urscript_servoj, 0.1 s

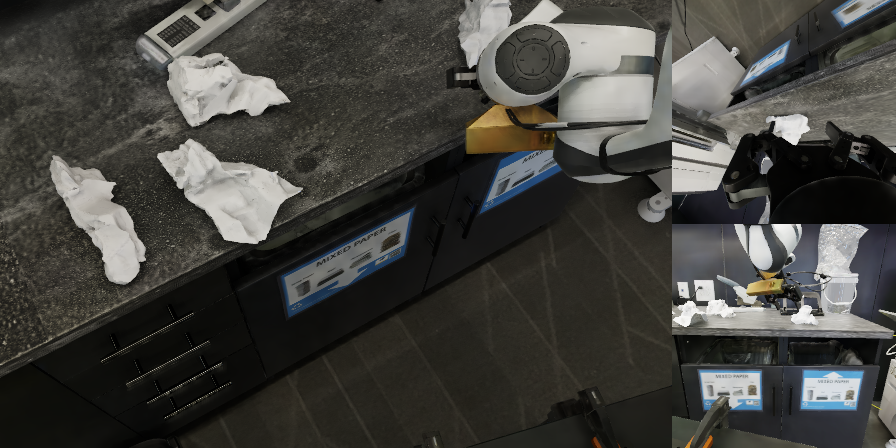R joints -20 27 9 -115 -92 168 88, 678 -97 82, 54 -27 -80, 27 95 -14, 89. Camera 104 291 865, 45 -11 -89, -23 -97 0
servoj([-0.3560, 0.4782, 0.1619, -2.0131, -1.6069, 2.9292, 1.5293])
rq_move(0)

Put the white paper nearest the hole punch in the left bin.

servoj([-0.4039, 0.5963, 0.1929, -1.8620, -1.4075, 2.9796, 1.2841])
